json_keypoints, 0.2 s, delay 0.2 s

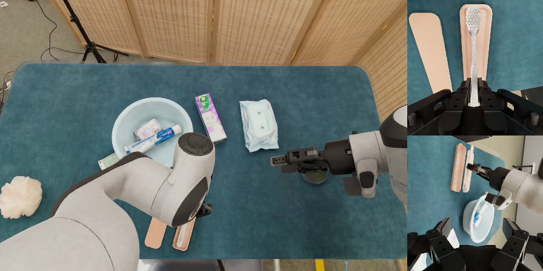R 403 -215 252, -3 84 -54, -2 54 84, 76. L 291 13 84, -34 8 -94, -21 -98 -1, 9. Camera 234 -28 862, 36 0 -93, 4 -100 1
{"right": {"points": [407.2, -315.6, 316.6, 404.4, -240.5, 211.5, 402.2, -188.9, 292.0]}, "left": {"points": [332.0, 3.8, 196.4, 288.4, -1.4, 83.7, 294.5, 27.5, 83.9]}}

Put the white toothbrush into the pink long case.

{"right": {"points": [407.1, -315.6, 316.8, 404.4, -240.5, 211.7, 402.1, -188.9, 292.1]}, "left": {"points": [326.8, 5.2, 178.2, 283.4, 4.8, 65.9, 287.9, 24.5, 65.9]}}
